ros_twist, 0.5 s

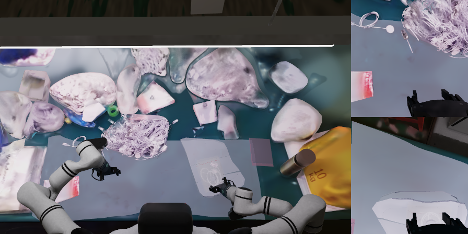R 256 -247 64, 33 10 -94, -29 96 0, 64. L 299 259 126, 0 0 -100, 14 -99 0, 63. Camera 24 -42 1283, 44 0 -90, -1 -100 0

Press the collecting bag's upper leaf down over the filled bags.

right_twist: {linear: {x: 0.000, y: -0.001, z: -0.013}, angular: {x: 0.00, y: 0.00, z: 0.00}}
right_gripper: {position: 0.064}
left_twist: {linear: {x: 0.000, y: 0.000, z: 0.000}, angular: {x: 0.00, y: 0.00, z: 0.00}}
left_gripper: {position: 0.064}
